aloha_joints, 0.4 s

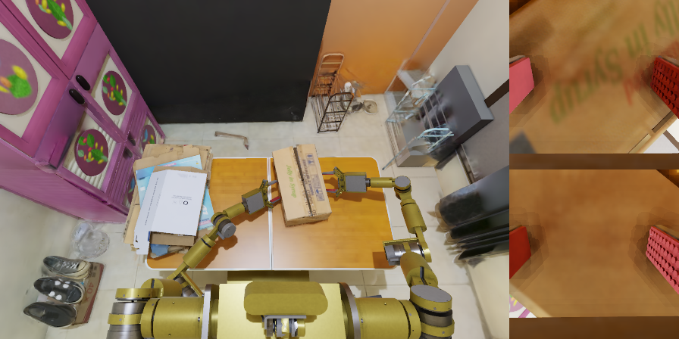R joints -61 70 -103 48 -90 75 34, 573 -271 87, 21 87 -46, -75 -16 -64, 82. L joints -92 -97 134 -93 -19 32 -109, 533 -41 85, 52 -78 -35, 71 18 68, 81. Camera 54 49 1323, 43 2 -90, 0 -100 -2
[-1.601, -1.697, 2.334, -1.619, -0.332, 0.556, -1.900, 0.98, -1.071, 1.220, -1.805, 0.834, -1.569, 1.310, 0.595, 0.99]

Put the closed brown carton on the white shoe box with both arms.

[-1.614, -1.681, 2.355, -1.602, -0.327, 0.531, -1.920, 1.00, -1.073, 1.225, -1.808, 0.838, -1.571, 1.306, 0.597, 1.00]
